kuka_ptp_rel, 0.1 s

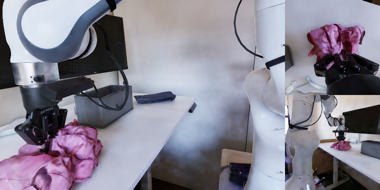R joints 22 9 5 -115 -2 126 19, 526 270 71, 3 0 -100, -18 98 0, 25. Camera 133 512 291, 44 -87 -23, -90 -44 -4

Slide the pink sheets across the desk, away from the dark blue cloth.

PTP_REL {A1 -0.05, A2 -1.04, A3 0.02, A4 1.36, A5 0.25, A6 -2.38, A7 -0.11}
GRIP(25.0)
